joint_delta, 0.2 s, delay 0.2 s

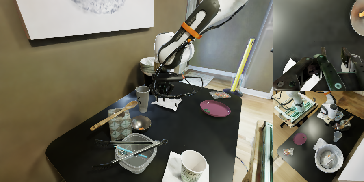R joints 9 20 -8 -125 5 145 45, 556 15 171, -1 1 -100, 74 67 0, 33. Camera 224 581 567, 60 -65 -47, -75 -66 -3

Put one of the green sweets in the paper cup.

R431464503411484560288500
